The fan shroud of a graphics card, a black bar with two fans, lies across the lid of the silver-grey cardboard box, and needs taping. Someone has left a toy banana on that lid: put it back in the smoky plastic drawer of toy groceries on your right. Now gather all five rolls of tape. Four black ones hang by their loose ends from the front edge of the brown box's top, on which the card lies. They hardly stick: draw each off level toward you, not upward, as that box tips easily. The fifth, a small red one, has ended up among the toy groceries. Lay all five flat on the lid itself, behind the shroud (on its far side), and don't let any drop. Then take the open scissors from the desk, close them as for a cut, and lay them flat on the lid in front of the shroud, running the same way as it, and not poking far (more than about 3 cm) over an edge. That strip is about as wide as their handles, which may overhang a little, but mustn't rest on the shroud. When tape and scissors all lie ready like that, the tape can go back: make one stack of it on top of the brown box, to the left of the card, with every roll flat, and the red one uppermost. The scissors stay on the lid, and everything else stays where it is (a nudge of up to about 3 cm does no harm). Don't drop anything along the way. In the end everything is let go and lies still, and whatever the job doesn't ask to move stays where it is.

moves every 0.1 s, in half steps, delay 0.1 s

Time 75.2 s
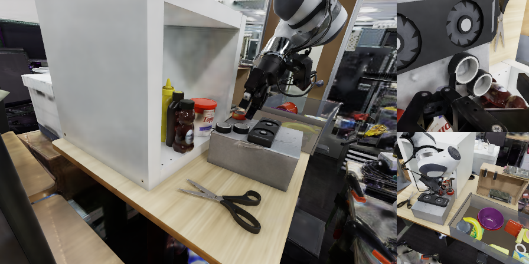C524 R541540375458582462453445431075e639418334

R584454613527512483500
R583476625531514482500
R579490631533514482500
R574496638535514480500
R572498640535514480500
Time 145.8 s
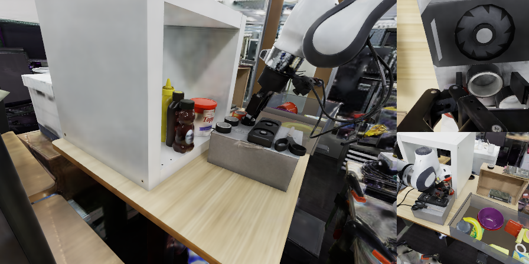C524 R550552392476596516445500417061e638418332

R500500504
hold
R502498504
hold
hold
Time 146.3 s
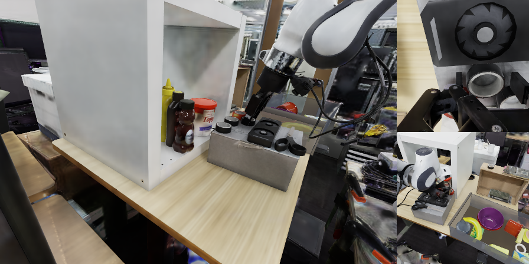C524 R550553392476596516445500417061e637418332

hold
hold
hold
R500500500500498500460
R500500500500498500460
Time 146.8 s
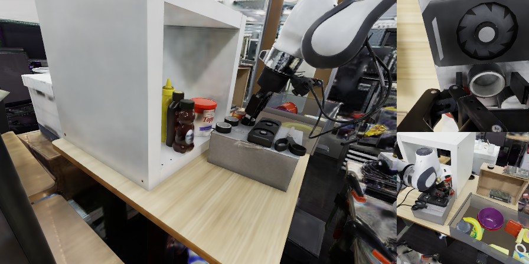C524 R550553392476596516444500417060e637418332

R500500500500498500460
R500500500500498500460
R500500500500498500460
R500500500500498500460
R500500500500500500460
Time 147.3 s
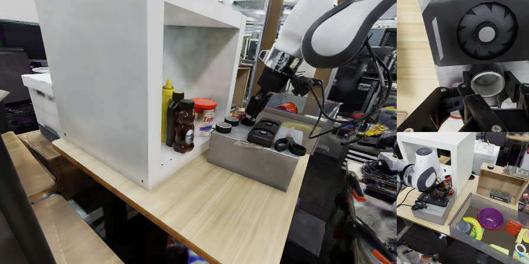C524 R550553392476596517445500417046e637418332

hold
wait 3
R504454506
R507410514
R520398537500498500490
R531400554
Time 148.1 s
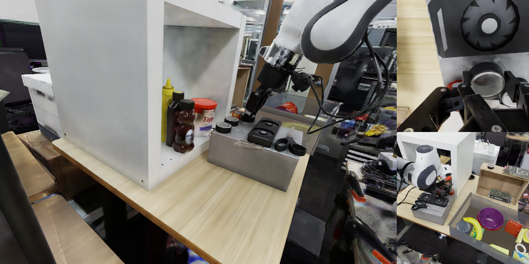C524 R550548395475595517445501417046e639417331

R539418562498496500490
R534450542
R532462544494496498490
R531464550494496498490
R533458562494496498490
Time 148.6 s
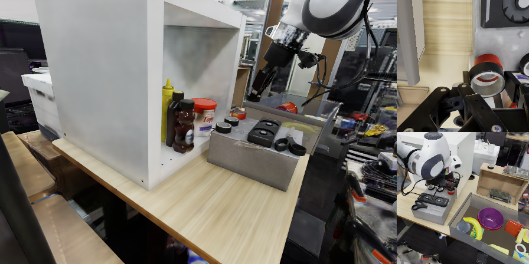C524 R555535406474595518447502416046e645417326

R527464550494496498490
R527462552494496500490
R527462554494496500490
R530460564494496500490
R525468551494496498490
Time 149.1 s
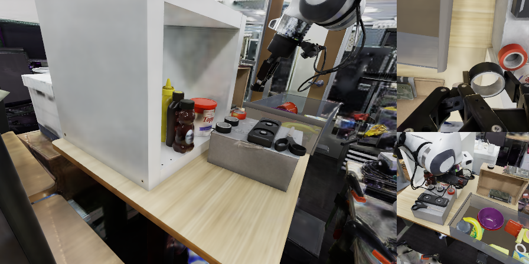C524 R560529418474595518448502414046e646417328

R521468555492496498490
R515468561492496498490
R514464573492496500490
R511474559492496500490
R501474562492496500490
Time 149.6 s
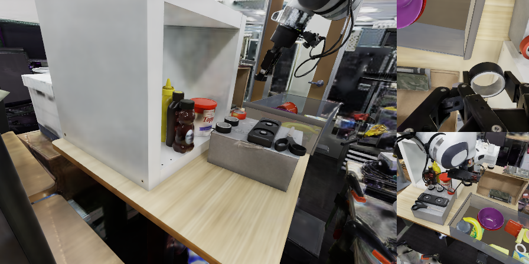C524 R565521431474595518450503413046e646417331

R490472566492496498490
R482466575492496500490
R485474561494498500490
R476478565494498498490
R466478566492498498490
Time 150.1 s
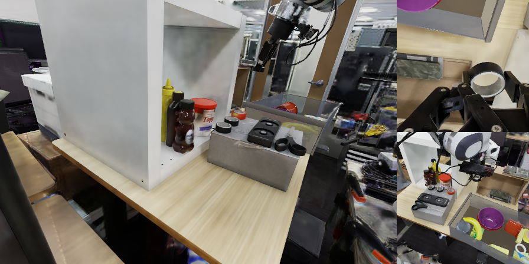C524 R564515443473595518451503413046e643417337

R456474574492498498490
R463480560492498498490
R456484562494498498490
R450486561494498498490
R440482567494498498490
